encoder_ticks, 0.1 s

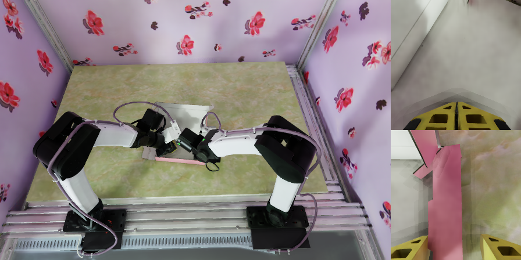R joints 55 99 52 -30 28 59, 249 -85 25, 48 -10 -87, -11 -99 5, 41. L joints -34 101 45 -3 20 31, 283 47 15, 22 -55 -81, -94 -35 -2, 0. Camera -181 -34 848, 54 0 -84, -2 -100 -1
2673,3179,2641,1706,2362,2716,41,1662,3193,2563,2015,2270,2398,0

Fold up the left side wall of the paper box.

2673,3182,2648,1700,2358,2716,42,1663,3196,2559,1996,2263,2400,0
